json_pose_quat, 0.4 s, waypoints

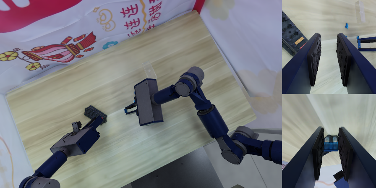R 438 63 89, 9 56 -82, -95 29 9, 16. L 453 194 121, 35 -61 -71, -16 -79 59, 18. Camera 372 51 868, 14 -8 -99, -43 -90 1
{"right": {"position": [0.438, 0.063, 0.089], "rotation": [0.211, -0.558, 0.775, 0.209], "gripper": 0.016}, "left": {"position": [0.453, 0.194, 0.121], "rotation": [0.324, 0.925, -0.020, 0.198], "gripper": 0.018}}

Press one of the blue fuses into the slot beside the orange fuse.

{"right": {"position": [0.455, 0.144, 0.094], "rotation": [0.273, -0.505, 0.765, 0.290], "gripper": 0.012}, "left": {"position": [0.458, 0.187, 0.114], "rotation": [0.324, 0.925, -0.022, 0.197]}}
